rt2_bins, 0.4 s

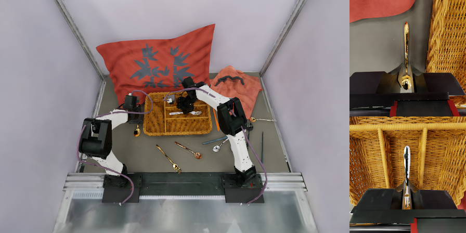R 399 -23 43, -1 50 -87, 100 4 0, 7. L 352 264 23, 49 0 -87, 0 -100 1, 19. Camera -165 -2 963, 50 4 -86, 0 -100 -4

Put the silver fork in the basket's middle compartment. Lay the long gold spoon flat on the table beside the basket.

0 128 128 128 128 128 128 255 128 128 128 128 128 128 197
